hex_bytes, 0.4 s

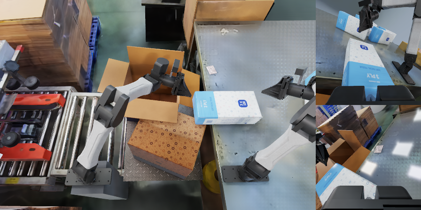R 514 753 481, -71 40 59, 71 45 54, 0. L 156 784 482, 95 15 -26, -18 -42 -89, 0. Camera 1212, 0 88 48, 100 0 0

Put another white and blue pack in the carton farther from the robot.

8068067FA810808811FFF80B7FF7FF80080E806FFF
